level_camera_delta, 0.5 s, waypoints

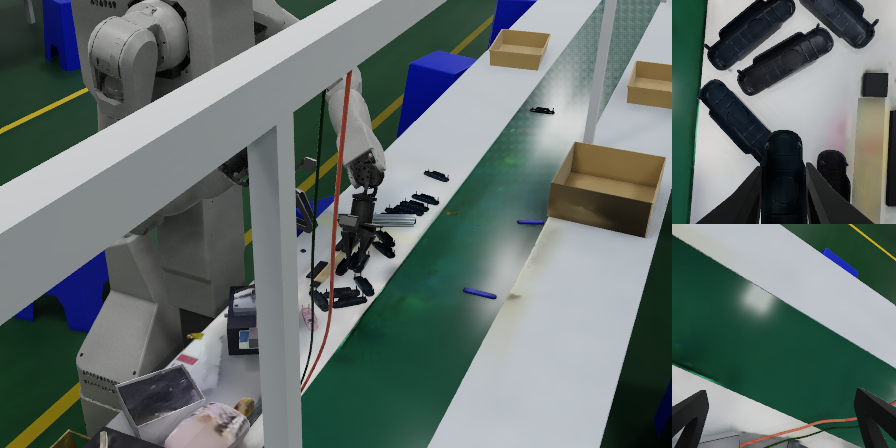R -53 851 1488, 71 61 -34, -8 -40 -91, 89. L 47 1109 1778, -17 88 -44, -93 1 37, 27. Camera 1169, 0 49 87, 100 0 0

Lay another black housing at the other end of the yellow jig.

R500500500500500500499 L438507502500506501494
